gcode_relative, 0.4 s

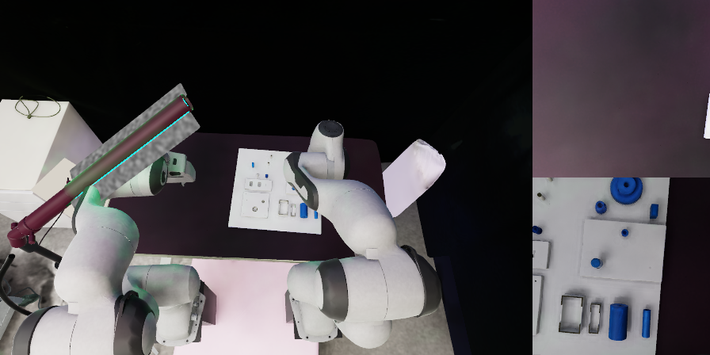R 377 -245 262, 2 1 -100, -2 -100 -1, 65. L 331 256 299, 0 -2 -100, 1 -100 2, 78. Camera -139 -40 1236, 46 -3 -89, -3 -100 2

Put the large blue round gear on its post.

T1 G91 G1 X73.3 Y-4.3 Z-83.1 A-0.5 B0.6 C-2.1 S60.0
